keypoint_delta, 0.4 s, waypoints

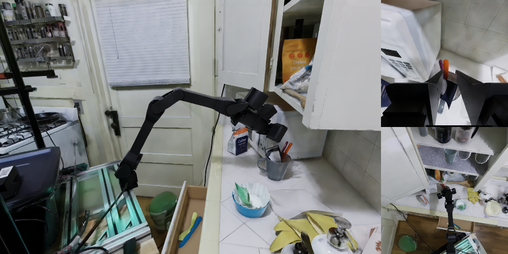R 328 313 679, 82 54 20, 29 -9 -95, 25. Camera 510, -2 36 93, 100 4 0

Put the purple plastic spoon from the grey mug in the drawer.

R558547529494490523513472524
